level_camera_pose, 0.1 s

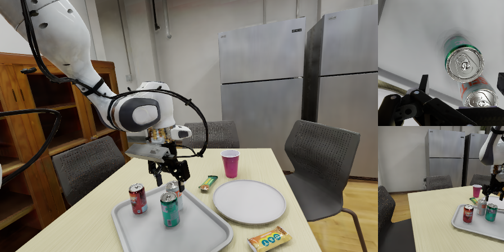R -95 338 548, 1 100 0, -86 1 51, 87. Camera 474, -2 23 97, 100 10 0
R476584387501600500414501551087

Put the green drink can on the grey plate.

R474583385501600500414500551087
